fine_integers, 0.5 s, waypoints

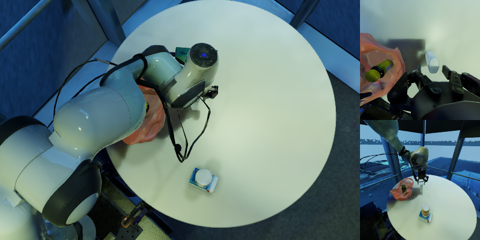R 619 -14 123, -2 0 -100, 60 -80 -1, 62. Camera 334 -189 1182, 18 15 -97, 65 -76 0
61919,-1410,12273,-29790,-9848,250,6205

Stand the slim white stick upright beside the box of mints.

62691,-1399,8397,-29810,-9986,16,6112
